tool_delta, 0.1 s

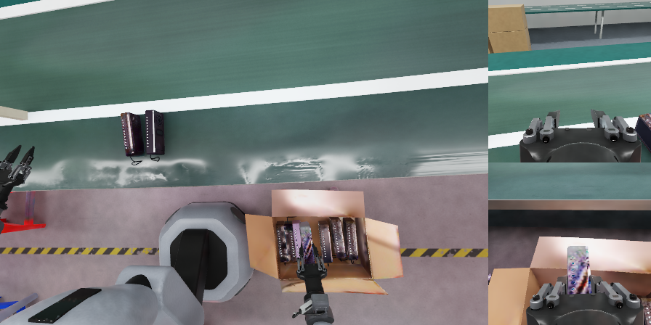R 54 940 -269, -9 75 66, 99 2 12, 34. L -813 711 49, 8 47 88, 100 0 -9, 48. Camera 954, -17 99 1, 99 17 0

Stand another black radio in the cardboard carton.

R467531494498498499466 L500500500500500500501
